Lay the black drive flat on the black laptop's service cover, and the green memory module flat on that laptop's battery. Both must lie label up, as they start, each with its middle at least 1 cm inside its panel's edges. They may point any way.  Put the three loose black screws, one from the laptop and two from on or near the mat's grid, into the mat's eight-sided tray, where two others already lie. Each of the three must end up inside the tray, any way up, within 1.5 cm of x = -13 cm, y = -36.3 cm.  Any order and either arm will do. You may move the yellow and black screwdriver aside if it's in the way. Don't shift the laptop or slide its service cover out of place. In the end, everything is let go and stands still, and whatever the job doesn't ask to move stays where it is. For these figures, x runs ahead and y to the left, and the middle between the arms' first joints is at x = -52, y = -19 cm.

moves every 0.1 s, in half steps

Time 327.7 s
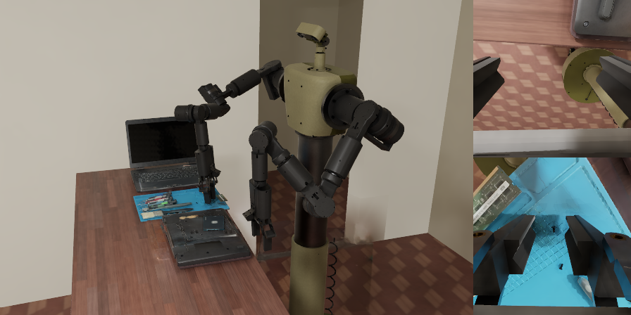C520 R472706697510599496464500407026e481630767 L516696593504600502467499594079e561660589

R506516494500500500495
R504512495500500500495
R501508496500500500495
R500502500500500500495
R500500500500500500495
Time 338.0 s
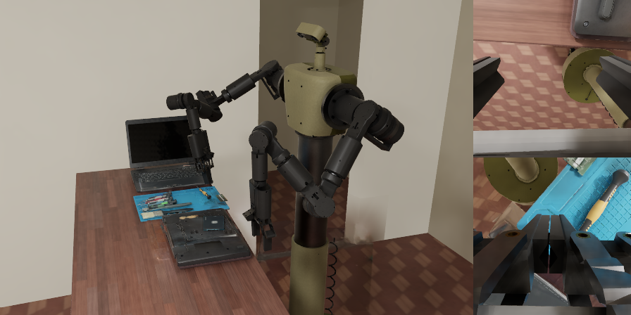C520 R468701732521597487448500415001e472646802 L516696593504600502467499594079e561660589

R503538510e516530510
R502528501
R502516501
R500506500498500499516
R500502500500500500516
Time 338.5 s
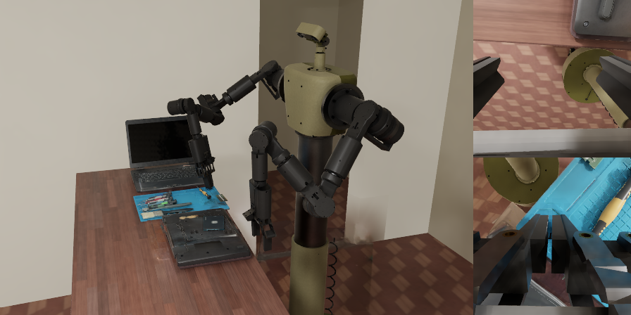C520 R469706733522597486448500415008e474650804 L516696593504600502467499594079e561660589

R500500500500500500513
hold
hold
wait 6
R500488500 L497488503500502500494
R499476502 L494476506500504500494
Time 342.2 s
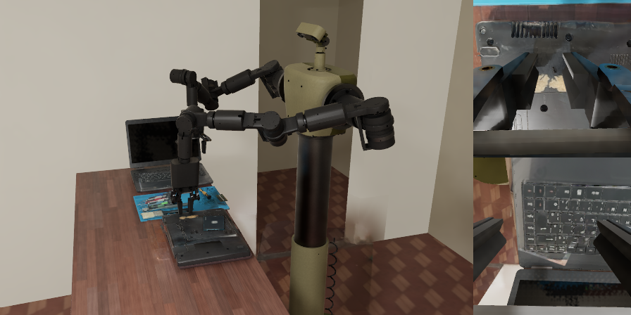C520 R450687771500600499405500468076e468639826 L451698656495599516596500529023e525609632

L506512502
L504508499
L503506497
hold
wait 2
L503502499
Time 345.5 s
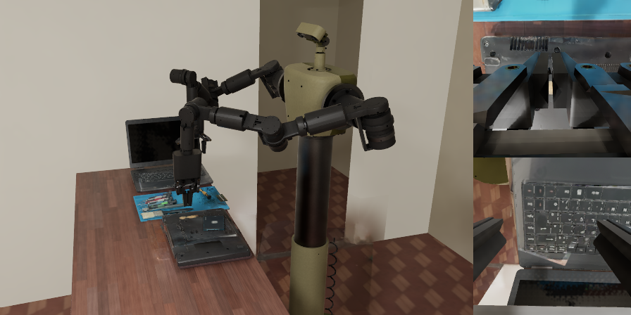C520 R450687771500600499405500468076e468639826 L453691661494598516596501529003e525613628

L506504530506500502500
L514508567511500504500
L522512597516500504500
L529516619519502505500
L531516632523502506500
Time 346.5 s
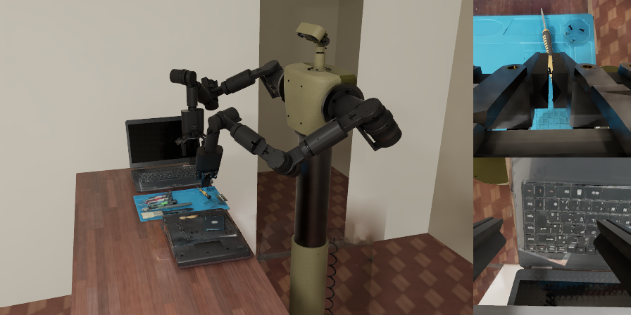C520 R450687771500600499405500468076e468639826 L466698719484586549596501529003e532641634

L528520621519500505500
L519532577512500502500
L509542535506502502500
L502530513
L501520503
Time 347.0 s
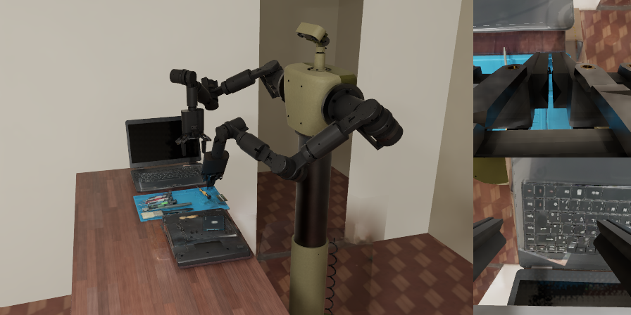C520 R450687771500600499405500468076e468639826 L469705735483581556596500529003e535647639

L500508500500498500514
L500502500500500500514
L500500500500500500510
hold
hold
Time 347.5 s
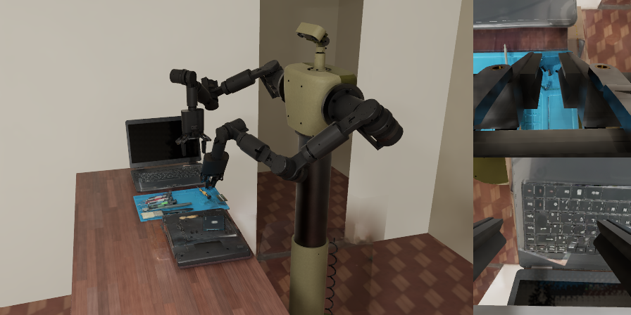C520 R450687771500600499405500468076e468639826 L469706734483581556596501529015e535647638

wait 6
L500486500
L500472500
L514462479491498501533
L526458456481496500533
L542480430470494502524
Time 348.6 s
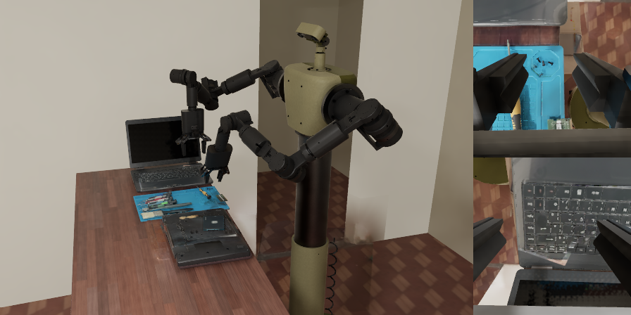C520 R450687771500600499405500468076e468639826 L473698729481586548595503532045e533645637

L552498417463490503506e504510495
L546504425467492503500e510520508
L538512435471492502500
L518526462485496501500
L502538484
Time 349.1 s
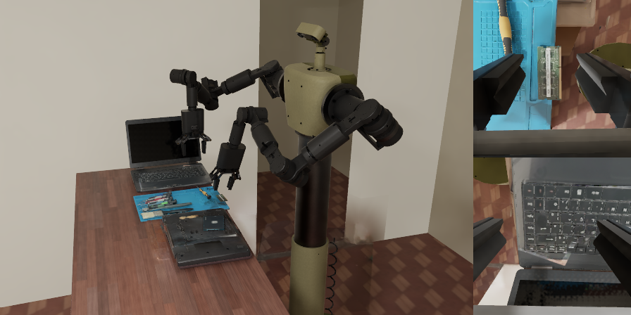C520 R450687771500600499405500468076e468639826 L482702712477594524593513536048e535648636

L498530493e519532511
L499518497e517528517
L500508500
hold
hold
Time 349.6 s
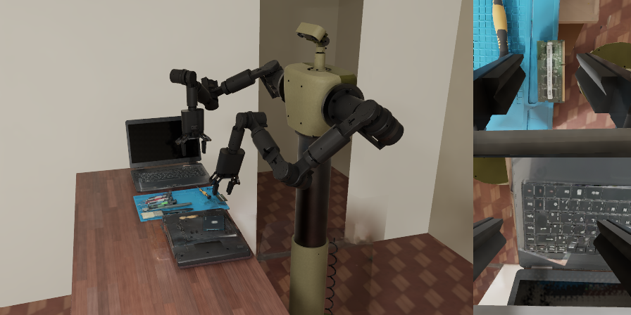C520 R450687771500600499405500468076e468639826 L482705712477594525592513536048e537652637

hold
L500510500500500500494
L499518502500500500494
L497518501500500500494
L498514499e514518516
L500508500e512516515
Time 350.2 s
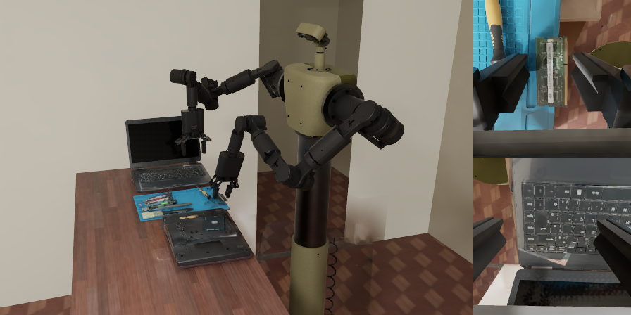C520 R450687771500600499405500468076e468639826 L481709712477594525593513536041e539655638

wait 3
L498500499
hold
L498500499500500500495
L498500499500500500495
L500498500500500500495
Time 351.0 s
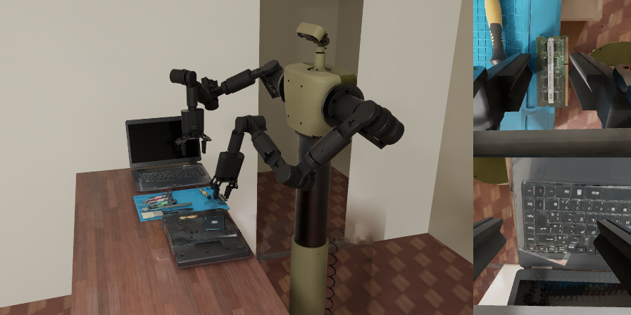C520 R450687771500600499405500468076e468639826 L481709711477594524592513536035e540655639

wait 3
L500502500
L500504500
L500504500500500500495e507508511
L500502500500500500495e507508511
L502502501500500500495
hold
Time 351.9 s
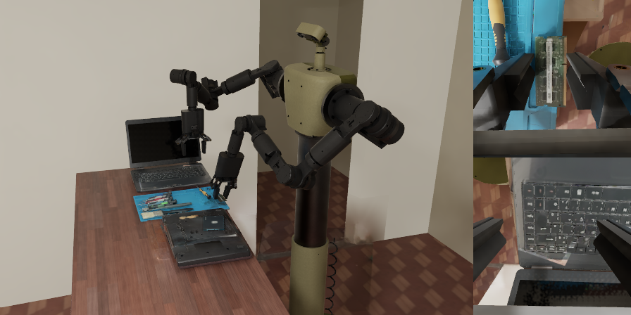C520 R450687771500600499405500468076e468639826 L481709711477594524592513536030e540656640

hold
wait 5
L500488500
L500474500
L498468499
L498468499
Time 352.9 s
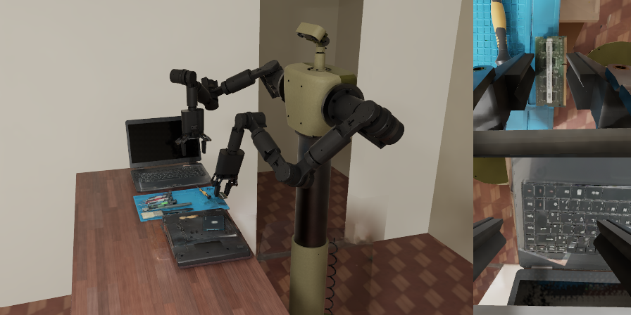C520 R450687771500600499405500468076e468639826 L481706712478594524593513536029e539655641

L500482500
L498494499
hold
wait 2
L498486499
L499472497
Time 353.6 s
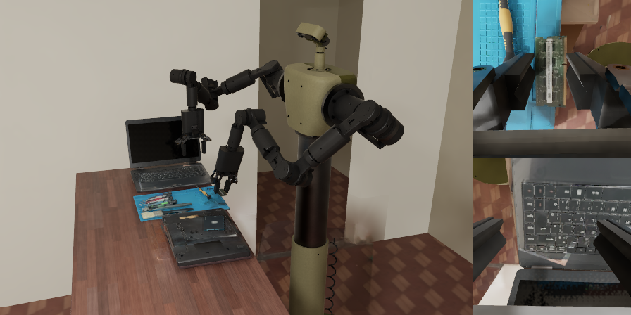C520 R450687771500600499405500468076e468639826 L481702711478594524592513536029e538652639

L486466463
L475466429501496498500
L462470399501494496500
L456478386501494496500
L456482380501492496500
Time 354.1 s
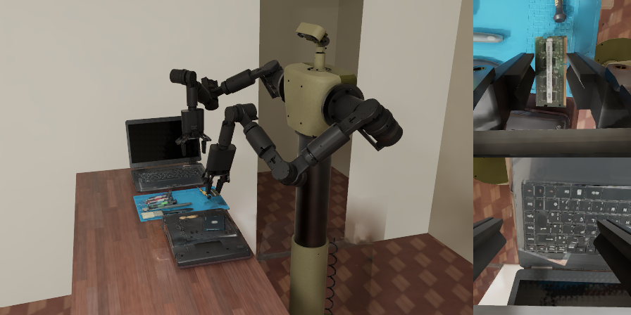C520 R450687771500600499405500468076e468639826 L473694690479594525591510539029e535648627

L455486377501492496500e495468415
L454492379501494496500e497464416
L451494376501494496500
L455498377501492496500
L455500377503492497500
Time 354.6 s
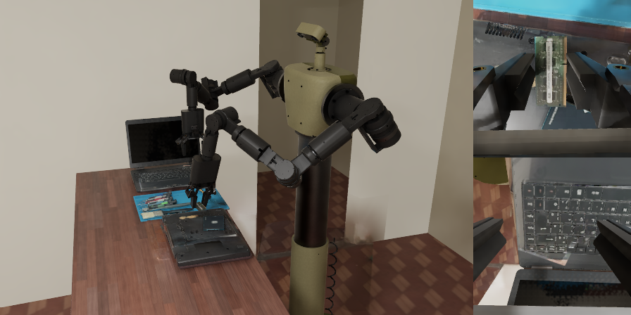C520 R450687771500600499405500468076e468639826 L462693656482595525590506544029e535639609

L453498377503492497500
L454498379501492496500
L456498380501492496500
L458496382501492496500
L463502402501492496500
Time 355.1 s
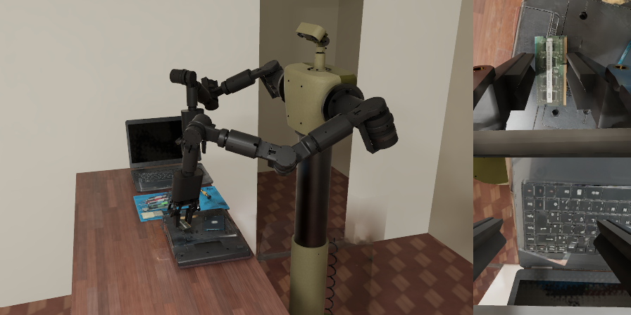C520 R450687771500600499405500468076e468639826 L451694624484596525587501550029e533625601

L470506425501494498500
L483522464
L493534491e494490517
L497528501e495498513
L500516500e497498509
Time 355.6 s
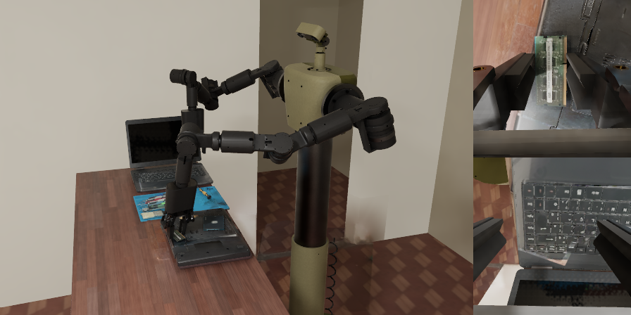C520 R450687771500600499405500468076e468639826 L447699617484595525586501552029e530617604

L500508500500500500513e497494509
L500504500500500500513e497494508
L501500498501500498510e497492508
Le497492508
Le501506496
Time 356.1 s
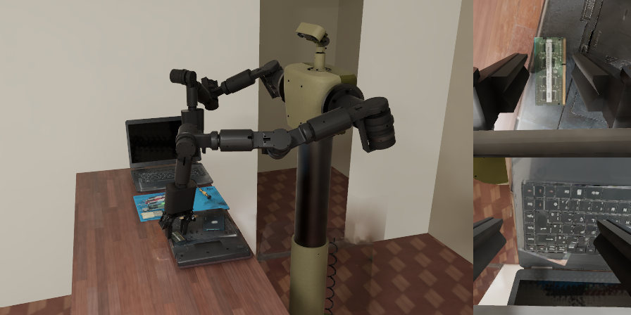C520 R450687771500600499405500468076e468639826 L447699617484595526586500551041e529615606

Le504514489
Le503510492
Le503510492
Le503512492
Le503512491
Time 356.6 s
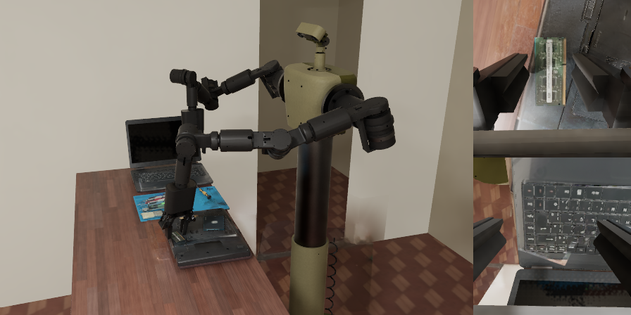C520 R450687771500600499405500468076e468639826 L447699617484595526586500552041e530615606

Le503514491
Le505514491
L500490500e504512489
L500480500e505508487
L513458494499500502537e518532462
L526440486499500502537e525544448
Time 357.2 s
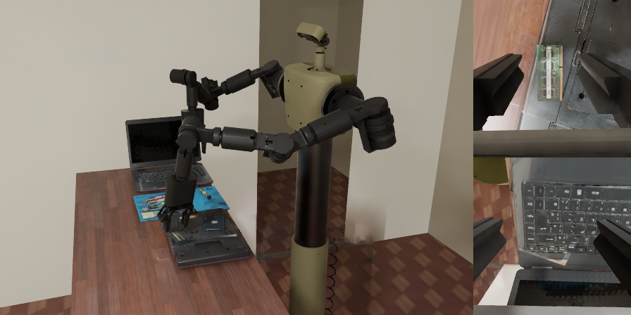C520 R450687771500600499405500468076e468639826 L448692617483595526586501551060e532618602

L560444464500500500527
L581452457501500498509
L576460460
L568468465
L545480476
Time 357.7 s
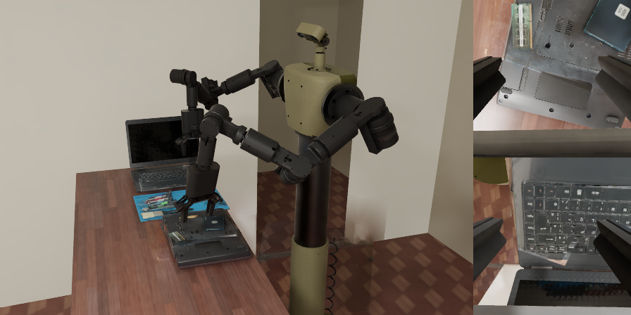C520 R450687771500600499405500468076e468639826 L466681607484595525586501551078e542629587

L524488485
L512496491
Le501510504
Le500508506
hold
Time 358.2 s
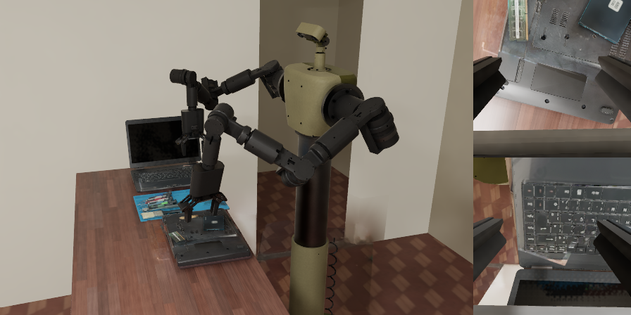C520 R450687771500600499405500468076e468639826 L468680606484595526586501551078e543630585

hold
hold
hold
hold
hold
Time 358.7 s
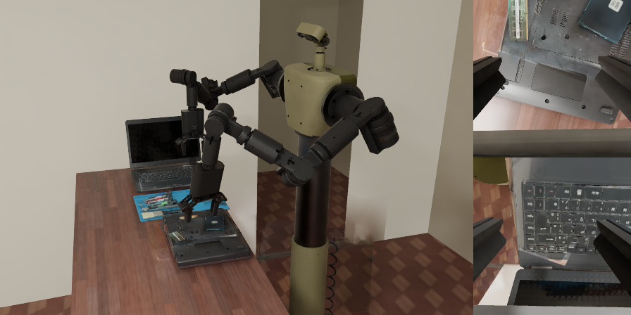C520 R450687771500600499405500468076e468639826 L468680606484595526586501551078e543630585

hold
hold
hold
hold
hold
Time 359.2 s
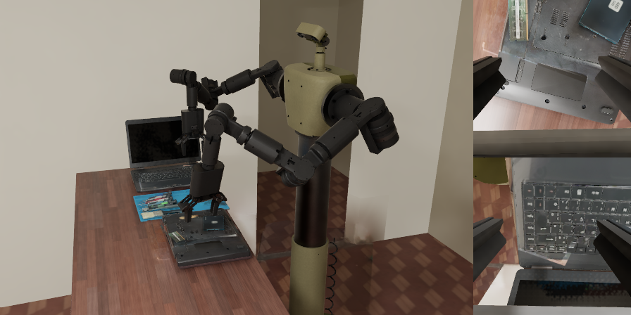C520 R450687771500600499405500468076e468639826 L468680606484595526586501551078e543630585

hold
hold
hold
hold
hold
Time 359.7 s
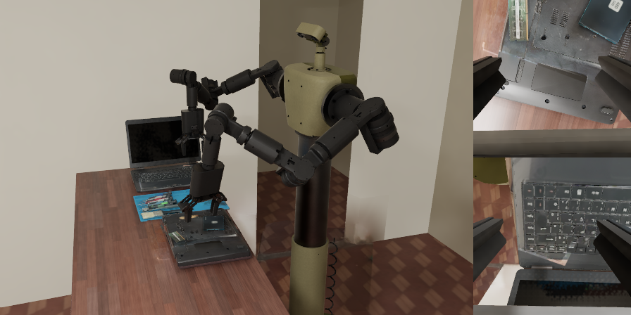C520 R450687771500600499405500468076e468639826 L468680606484595526586501551078e543630585

done
